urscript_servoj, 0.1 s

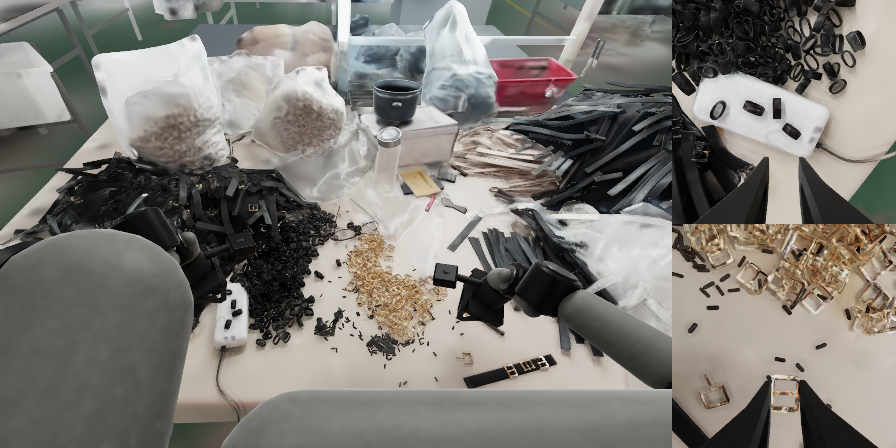R joints 7 56 -20 -128 -22 47 -59, 415 -209 65, 12 23 -97, 94 -34 3, 18. L joints -6 76 -22 -129 13 52 -45, 414 283 135, 10 -18 -98, -86 -51 1, 19. Torso joints 720. Base. Camera 63 61 690, 70 0 -72, 0 -100 1
servoj([0.1236, 0.9805, -0.3502, -2.2282, -0.3913, 0.8131, -1.0321]) # right
rq_move(205) # right
servoj([-0.1059, 1.3344, -0.3893, -2.2530, 0.2236, 0.9147, -0.7768]) # left
rq_move(202) # left
set_torso([0.720])
set_base([0.000, 0.000, 0.0000])

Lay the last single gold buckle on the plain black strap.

servoj([0.2207, 1.2192, -0.2841, -2.3184, -0.3383, 0.5932, -1.0319]) # right
rq_move(224) # right
rq_move(199) # left
set_base([0.000, 0.000, -0.0001])
